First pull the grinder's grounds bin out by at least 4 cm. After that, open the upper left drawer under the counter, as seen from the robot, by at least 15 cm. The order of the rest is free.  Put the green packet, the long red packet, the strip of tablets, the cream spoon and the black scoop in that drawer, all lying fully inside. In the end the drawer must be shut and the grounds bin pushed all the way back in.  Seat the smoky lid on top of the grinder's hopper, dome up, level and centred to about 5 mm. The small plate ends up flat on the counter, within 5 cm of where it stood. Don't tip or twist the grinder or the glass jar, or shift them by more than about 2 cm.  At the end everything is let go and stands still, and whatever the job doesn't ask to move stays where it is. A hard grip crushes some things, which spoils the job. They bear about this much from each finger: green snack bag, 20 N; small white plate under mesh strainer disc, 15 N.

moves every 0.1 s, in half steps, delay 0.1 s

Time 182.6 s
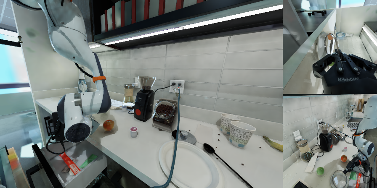C512 R403569388446520582489402517009e421437327

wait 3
R502486500
R502472500
R506434494
R509398489
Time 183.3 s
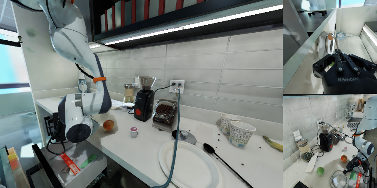C512 R404569389446521582488402517009e421435325

R512362479
R510338469
R504366468
R498402470
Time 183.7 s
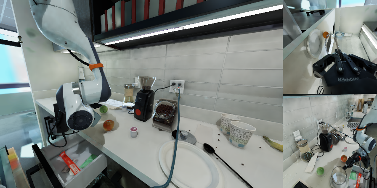C512 R407554389447522582487402518009e417427311

R490442471
R488472475
R490486479
R493488481
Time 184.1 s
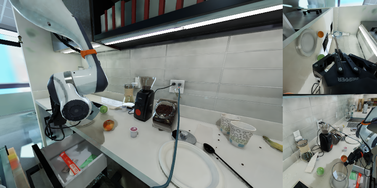C512 R406549387448521583487402517009e414423299

R497488488
R499486492
R498488498
R496494500
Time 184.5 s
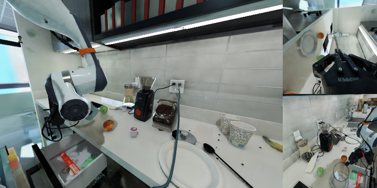C512 R406547385447521582489402518009e413422297

hold
hold
R498504502
R500504502
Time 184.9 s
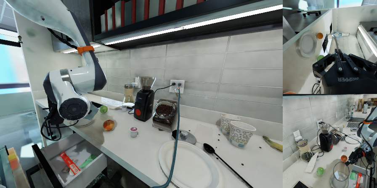C512 R405547385447521582489402518009e413422296

R502504502
R502504502
R502504502
R502504502
R502504502
R502504502
R534470503504502500491
R566434503506504502491
R594400503508506505491
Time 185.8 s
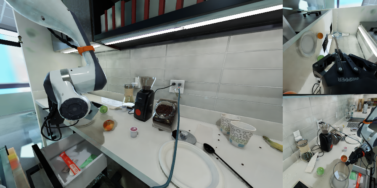C512 R408546385447521582489402518009e413421293

R610374504512510505491
R612362500512510505491
R609362496512510503491
R605364496510510503491
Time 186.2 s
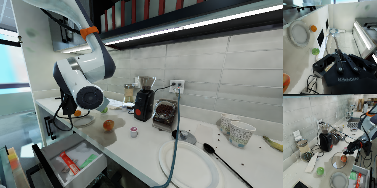C512 R425529386450515585492401513009e411420281

R603368496510510503491
R603372496510508505491
R605376496510508505491
R611382496510506505491
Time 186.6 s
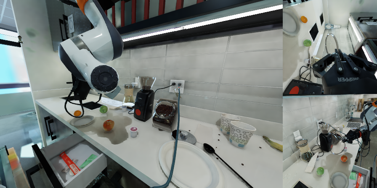C512 R441511386455511588495401510009e407420271

R613388496510506505491
R606408498510504505491
R596426499508502505491
R588442500506502504491
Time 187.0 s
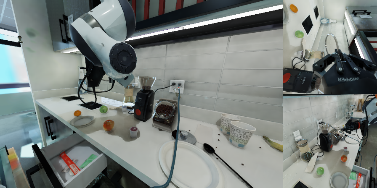C512 R458496386459506591496400505009e407421269

R564466503
R566476505
R572478505502498502491
R586474504504498502491
